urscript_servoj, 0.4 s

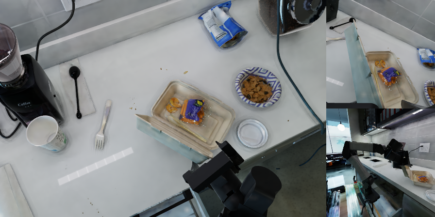R joints -56 56 50 -30 -48 -53, 241 -172 137, 92 -3 -39, 13 -92 38, 74. Camera 153 1 776, 37 -19 -91, -46 -89 0
servoj([-0.9744, 0.9699, 0.8645, -0.5208, -0.8435, -0.9185])
rq_move(1)

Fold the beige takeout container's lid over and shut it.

servoj([-1.0498, 1.2974, 1.1035, -0.5597, -1.1102, -0.7446])
